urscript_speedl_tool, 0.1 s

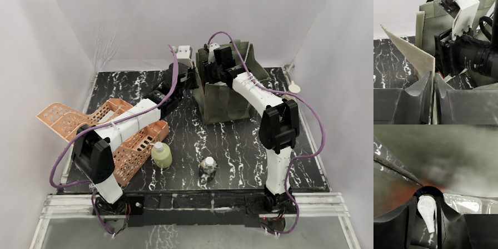R 87 677 661, -33 59 73, 91 1 41, 27. L 19 564 570, 35 18 92, 92 -24 -31, 3. Camera 846, -2 86 51, 100 2 0

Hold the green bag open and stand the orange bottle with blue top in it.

speedl(in_tool([0.005, -0.004, -0.001, 0.00, 0.00, 0.00]), a=5) # right
rq_move(255) # right
speedl(in_tool([0.000, 0.000, 0.000, 0.00, 0.00, 0.00]), a=5) # left
rq_move(255) # left
